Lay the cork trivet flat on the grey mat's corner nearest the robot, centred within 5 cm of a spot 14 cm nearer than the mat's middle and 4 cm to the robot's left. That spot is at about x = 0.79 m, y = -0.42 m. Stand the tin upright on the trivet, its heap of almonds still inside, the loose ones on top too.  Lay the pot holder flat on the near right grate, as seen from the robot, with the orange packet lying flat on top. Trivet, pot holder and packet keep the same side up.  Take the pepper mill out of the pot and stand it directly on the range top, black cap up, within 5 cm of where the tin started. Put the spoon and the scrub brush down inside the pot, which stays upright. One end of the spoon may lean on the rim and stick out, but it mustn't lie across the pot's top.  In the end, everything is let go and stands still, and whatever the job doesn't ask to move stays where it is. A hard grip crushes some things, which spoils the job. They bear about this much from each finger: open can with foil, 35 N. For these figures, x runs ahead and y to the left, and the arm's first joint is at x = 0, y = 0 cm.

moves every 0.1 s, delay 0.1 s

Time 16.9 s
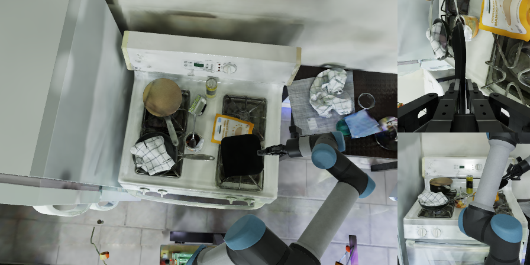C578 R565803289416554494553584504007

R509503487
R504501494
R502501497
R501500498
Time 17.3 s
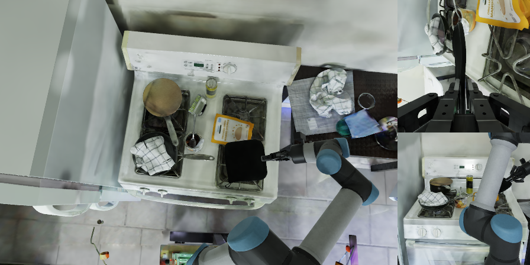C578 R567803286416553494553585504007

hold
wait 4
R502506500
R503511498
R505517497
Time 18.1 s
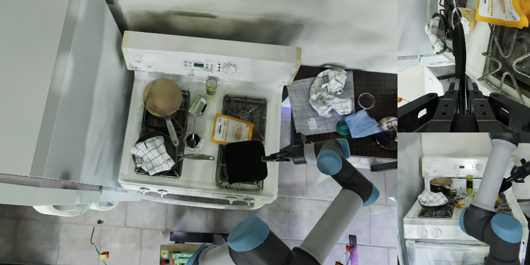C578 R567804286415553494553585504007

R506521496
R507524495
R508525495
R508526495
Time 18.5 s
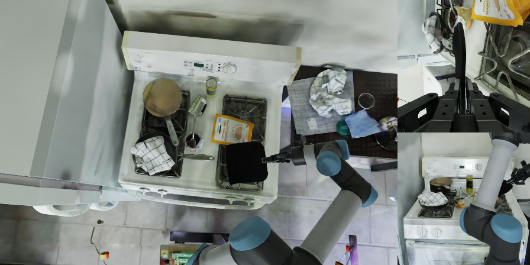C578 R569808285416553494553585504007

R507521496
R505522496500500502493
R504522497500500503493
R503524497500500504493
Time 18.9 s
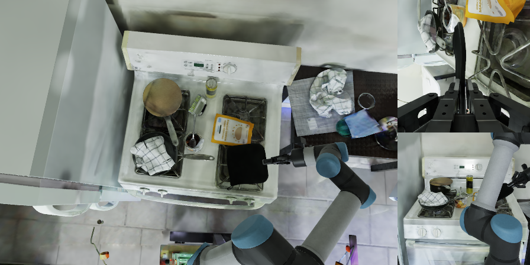C578 R570813283415553494553585504007

R502526497500500505493
R502527497500500505493
R501522498500500504493
R500522498499500505493
